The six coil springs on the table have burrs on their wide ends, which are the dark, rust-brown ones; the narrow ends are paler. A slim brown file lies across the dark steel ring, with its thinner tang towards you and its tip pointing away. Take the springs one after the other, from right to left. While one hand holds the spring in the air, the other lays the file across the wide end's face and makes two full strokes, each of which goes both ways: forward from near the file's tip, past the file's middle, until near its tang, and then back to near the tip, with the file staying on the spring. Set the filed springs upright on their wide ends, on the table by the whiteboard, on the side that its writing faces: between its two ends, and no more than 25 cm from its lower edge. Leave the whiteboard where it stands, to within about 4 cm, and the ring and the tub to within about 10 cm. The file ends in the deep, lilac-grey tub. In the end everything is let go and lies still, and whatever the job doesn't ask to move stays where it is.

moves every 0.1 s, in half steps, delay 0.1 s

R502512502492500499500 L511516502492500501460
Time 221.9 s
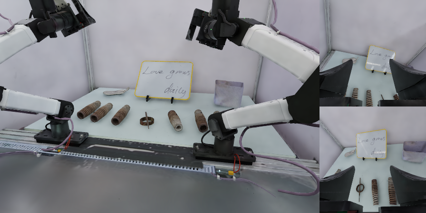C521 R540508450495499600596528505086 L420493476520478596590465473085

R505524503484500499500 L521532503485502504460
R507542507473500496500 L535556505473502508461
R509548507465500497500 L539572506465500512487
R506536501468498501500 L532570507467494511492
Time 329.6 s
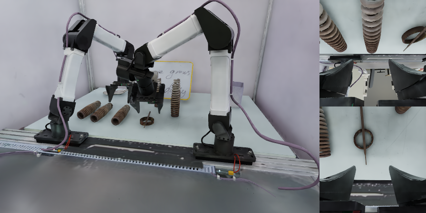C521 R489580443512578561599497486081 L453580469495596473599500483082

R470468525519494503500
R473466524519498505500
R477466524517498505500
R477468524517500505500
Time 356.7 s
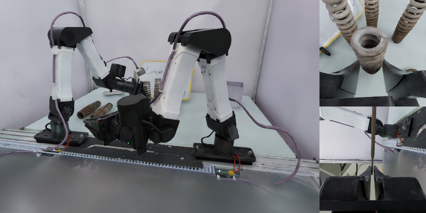C521 R446564383431503572508600504005 L486583495589531535536500407048

L501500496
L501500496
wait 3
L500500498500502500535
L500500498500500500535
L498500498500500500533
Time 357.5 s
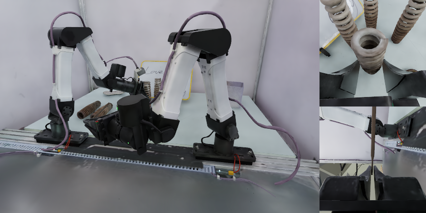C521 R446564383431503572508600504005 L487581495590527534535502406079

L493516495493498505500
L491524493489498508500
L491526493489498508500
L491524493489498508500
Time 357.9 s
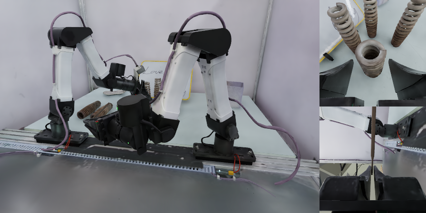C521 R446564383431503572508600504005 L487580495590526534535503406082

L491522493491498507500
L493518495493498505500
L474502490497498505500
L455486485
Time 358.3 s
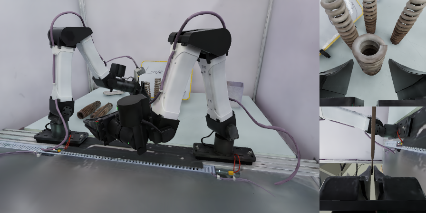C521 R446564383431503572508600504005 L486582494590530533535500406082

L431472476
L419468474498498500500
L414474471
L437492472495502505500
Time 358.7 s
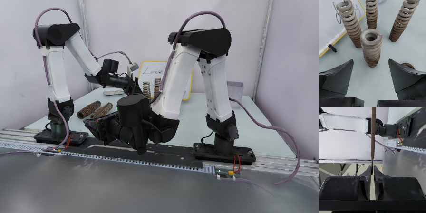C521 R446564383431503572508600504005 L476574491589527537538501407082

L434506466486500512500
L428512465477496518500
L428520465475494518500
L428526469467488523500
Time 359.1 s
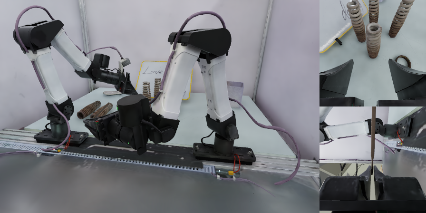C521 R446564383431503572508600504005 L466569488586532539541499409082

L438536469458484527500
L442542477452480532500
L444532489453474536500
L444528495455472537500
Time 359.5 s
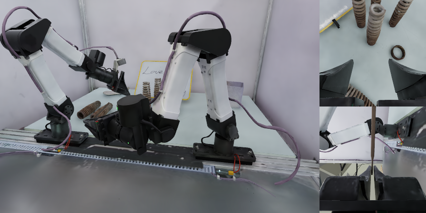C521 R446564383431503572508600504005 L459572484579548537548488413082

L442532493453470538500
L442536491451468538500
L444540489449468538500
L444542489450468540500
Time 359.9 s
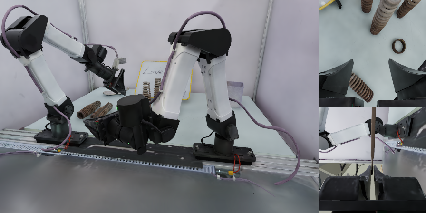C521 R446564383431503572508600504005 L453573483566566535560481422082

L444538489450468540500
L446534488452468540500
L446532488452468540500
L445530484452468540500
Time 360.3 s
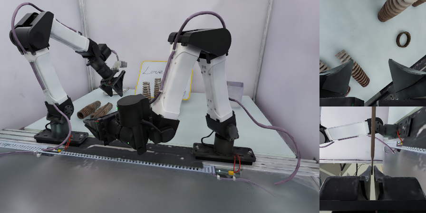C521 R446564383431503572508600504005 L447575482550582527572477435082

L445530484452468542500
L445528482452468542500
L444526480452468542500
L444524478452468542500
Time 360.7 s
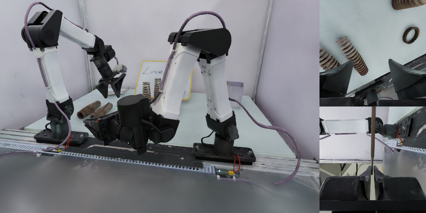C521 R446564383431503572508600504005 L442578481533593514583479449082

L444524478452468542500
L444522478452468542500
L444520477454470542500
L452516477463476534500
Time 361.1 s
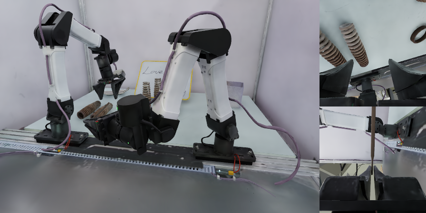C521 R446564383431503572508600504005 L437580480516599499592484464082

L456512479467480532500
L460508480470482527500
L463508484470482527500
L465510483472484525500
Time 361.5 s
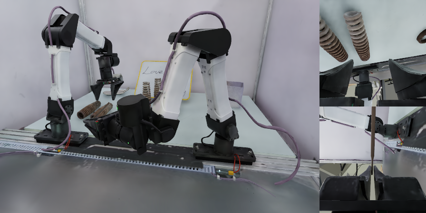C521 R446564383431503572508600504005 L433580479508599489596490473082

L465510481472484527500
L465510481470484527500
L467508485475486524500
L472506486479490520500
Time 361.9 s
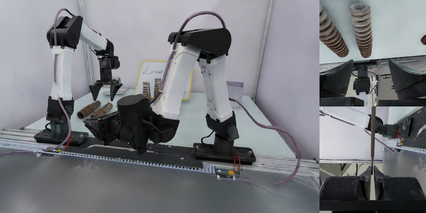C521 R446564383431503572508600504005 L431581478501598480598495480082

L476504488484494515500
L480502489488496512500
L482504491489496510500
L482504491489496510500
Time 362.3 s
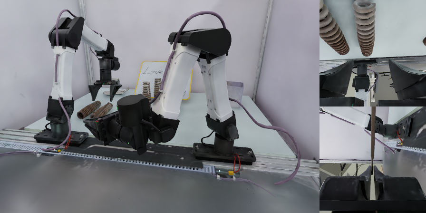C521 R446564383431503572508600504005 L430581477499598478598497481082

L485504492489498510500
L489504494493500507500
L495500497
hold
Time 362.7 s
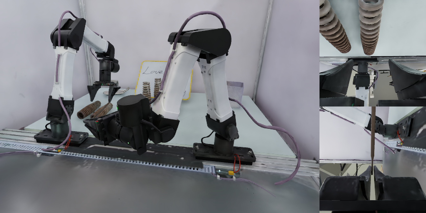C521 R446564383431503572508600504005 L428582477495596474598500483082

hold
hold
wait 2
L500514502502502498492
L501528504502504498492
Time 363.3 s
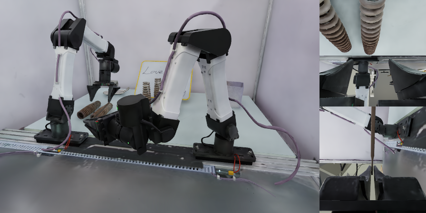C521 R446564383431503572508600504005 L428582476495596473598500482080

L499550504502506498494
L499566504500508498500
L498572500498510500500
L498564502500510500500
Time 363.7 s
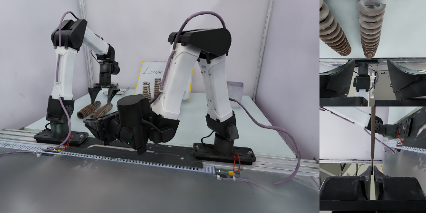C521 R446564383431503572508600504005 L428587476494596472598500481074

L499554504502510498500
L497546505504508497500
L496542503502508498500
L498542500500508498500
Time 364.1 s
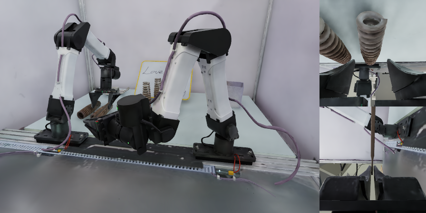C521 R446564383431503572508600504005 L428592477494596474598500480074

L498536498500508500500
L497536496500508500500
L495536495500508500500
L495534495500506498500
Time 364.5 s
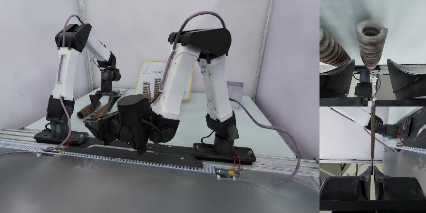C521 R446564383431503572508600504005 L428595478494596474598500478074

L497530494498506498500
L497524494
L497520494
L497518494
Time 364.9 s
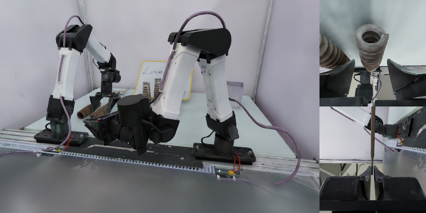C521 R446564383431503572508600504005 L428597478494596474597500478074

L497516494
L499514494
L499510496
L500506498
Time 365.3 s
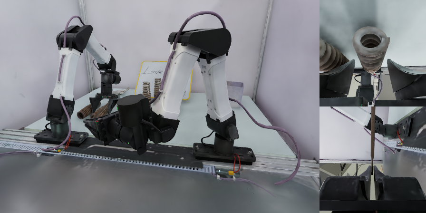C521 R446564383431503572508600504005 L427598477494596473597500476074

hold
hold
hold
hold
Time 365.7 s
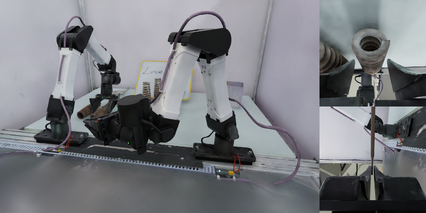C521 R446564383431503572508600504005 L427599477494596474597500475074

L500498500500500500460
L500498500500500500460
L500498500500500502460
L500498500500500502460
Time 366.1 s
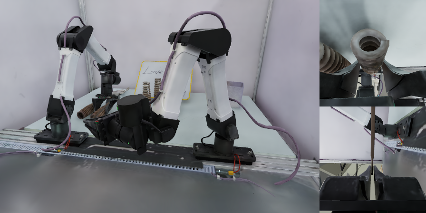C521 R446564383431503572508600504005 L427599477494596474597499475048

L500498500500500500460
L500498500500498500460
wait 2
L500486500
L500474500
L500446500
L500418500
L506392497503504495490
